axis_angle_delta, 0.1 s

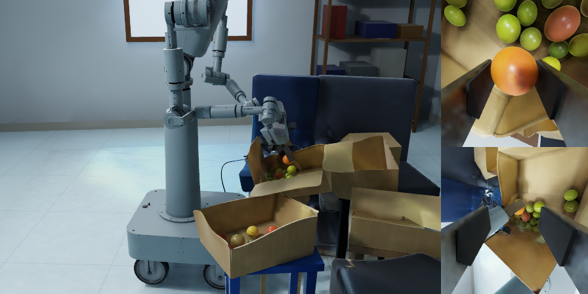R 466 -167 388, 25 69 -68, 11 -72 -69, 58. L 483 -27 233, 52 -5 -85, -46 82 -33, 47. Base. Head -24 71. Camera 391 -2062 1027, -11 93 -34, 99 11 0

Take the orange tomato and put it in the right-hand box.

right position: 0.0 0.0 0.0; gripper: 5.8
left position: -0.2 -0.2 0.0; rotation: -0.59 0.75 0.30 2.1; gripper: 4.4
head: 0.1 -0.1
